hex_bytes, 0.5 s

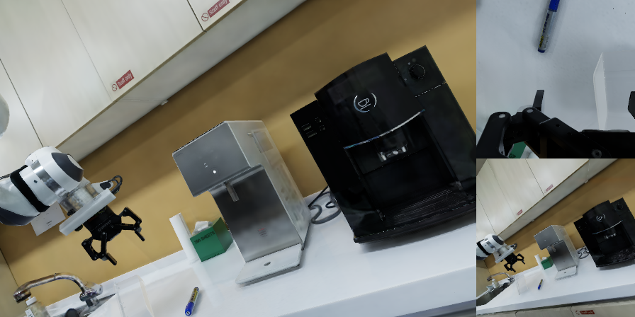R -370 70 759, 18 96 21, -94 23 -26, 88. Camera 272, 2 -3 100, 89 46 0

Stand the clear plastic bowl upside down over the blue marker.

603A3F86587B8966AC002
